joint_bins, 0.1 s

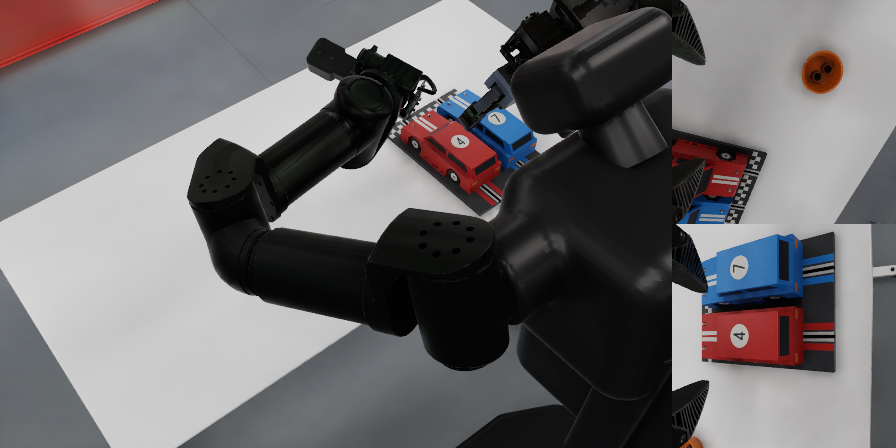R joints -63 -73 73 -124 49 -34 64, 416 -247 162, 40 1 -92, -4 100 0, 80. L joints -75 26 -88 -107 146 -16 72, 481 -62 183, 37 -24 -90, 32 -88 36, 84. Camera -280 566 1170, 51 -36 -78, -59 -81 -1

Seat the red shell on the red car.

done
